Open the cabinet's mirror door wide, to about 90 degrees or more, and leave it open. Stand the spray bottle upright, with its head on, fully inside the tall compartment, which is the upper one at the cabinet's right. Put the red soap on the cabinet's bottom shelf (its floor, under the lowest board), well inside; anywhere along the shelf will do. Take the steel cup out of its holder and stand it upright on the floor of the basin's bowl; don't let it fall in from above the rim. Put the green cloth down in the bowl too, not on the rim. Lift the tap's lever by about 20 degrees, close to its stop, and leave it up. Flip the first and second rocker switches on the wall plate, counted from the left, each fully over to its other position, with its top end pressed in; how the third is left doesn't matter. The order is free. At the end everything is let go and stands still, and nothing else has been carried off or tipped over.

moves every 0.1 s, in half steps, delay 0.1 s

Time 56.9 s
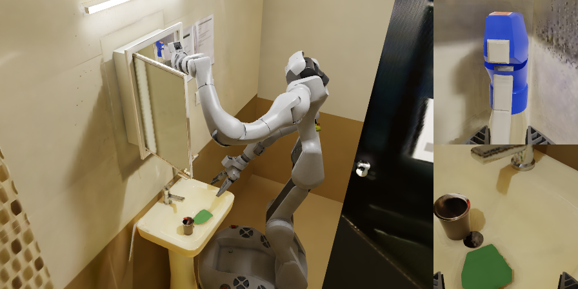C534 R499859661434572478469501595099e629756690 L437675670446532578582499557030e515677535

L503504504
L503504504
L503504504
L502504502
L502504502
hold
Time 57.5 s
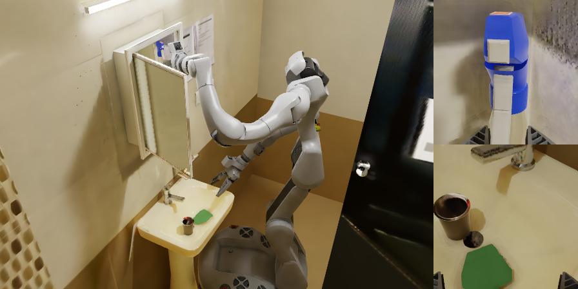C534 R499859661434572478469501595099e629756690 L437675670446531578582499557030e515678535

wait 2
L500502500500502500525
L500502500500502500525
L500502500500500500523
L498498498500498500505
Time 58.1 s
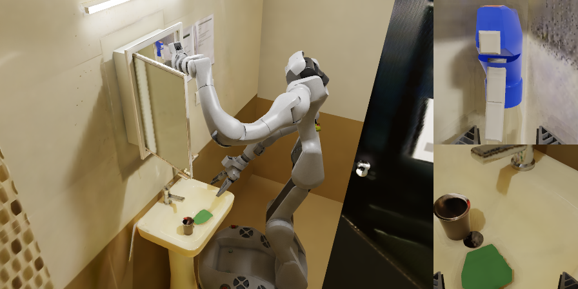C534 R499859661434572478469501595099e629756690 L438676671447531579583499556051e515678535

L498496498
hold
hold
L515502482
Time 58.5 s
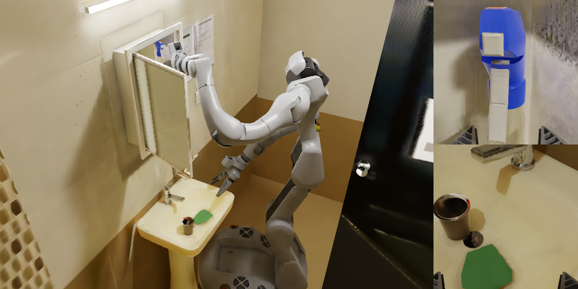C534 R499859661434572478469501595099e629756690 L437675670446531578582499557053e516678534

L527504462
L529508447
L528510445
L531510447
